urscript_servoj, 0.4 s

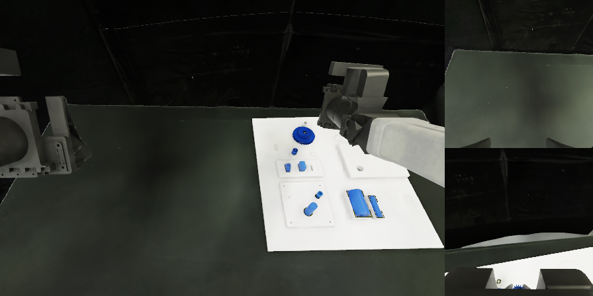R joints -1 116 77 6 7 4, 542 -280 80, 83 -15 -54, -17 -99 1, 12. L joints 1 71 72 -42 1 0, 330 253 234, 75 0 -67, 1 -100 1, 73. Camera 136 -12 539, 56 1 -83, 0 -100 -2
servoj([-0.0203, 2.0162, 1.3396, 0.1050, 0.1288, 0.0712]) # right
rq_move(215) # right
servoj([0.0150, 1.2405, 1.2505, -0.7409, 0.0133, -0.0036]) # left
rq_move(5) # left

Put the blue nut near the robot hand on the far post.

servoj([0.0255, 2.0460, 1.3485, 0.1385, 0.1601, 0.0915]) # right
rq_move(255) # right
